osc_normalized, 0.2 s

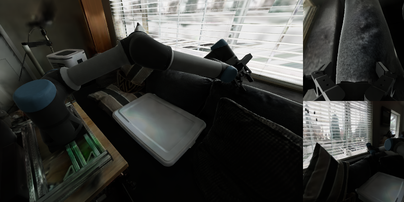R 857 -472 60, 17 -69 -70, -96 6 -29, 85. Camera 50 -544 439, 53 60 -60, 72 -69 -5

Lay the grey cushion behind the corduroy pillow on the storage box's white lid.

[0.019, -0.067, -0.071, 0.000, 0.000, 0.000, -1.00]
